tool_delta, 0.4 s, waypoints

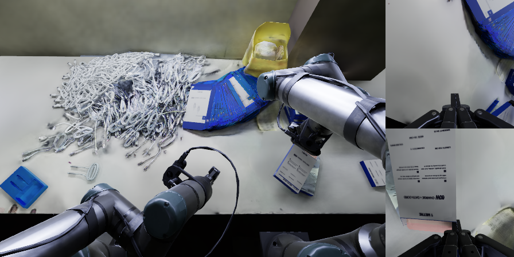R 399 681 297, 5 99 10, -77 -2 63, 1. L 66 651 148, 39 82 43, 55 -58 61, 0. Camera 757, 0 89 46, 100 0 0

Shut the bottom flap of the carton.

R486484503500500500499 L500500500500500500500
